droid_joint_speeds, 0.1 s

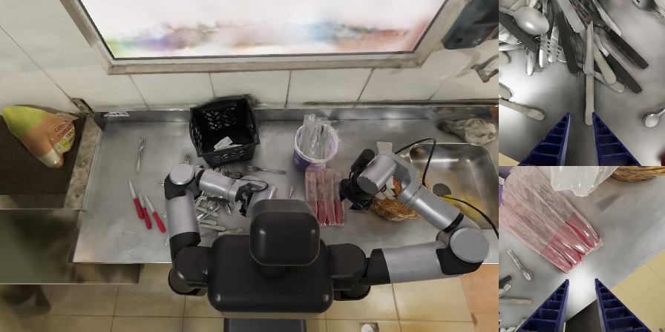R joints -76 -107 55 -129 -114 85 1, 240 -300 182, 0 1 -100, -71 -70 0, 35. L joints -85 34 -65 -128 76 107 -52, 252 42 90, 23 12 -97, 51 -86 1, 30. Camera -46 38 1219, 39 2 -92, 0 -100 -2

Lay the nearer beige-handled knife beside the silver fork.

[0.00, 0.00, 0.00, 0.00, 0.00, 0.00, 0.00, 0.66, -0.26, 0.01, -0.59, 0.12, -0.08, -0.63, -0.17, 0.71]
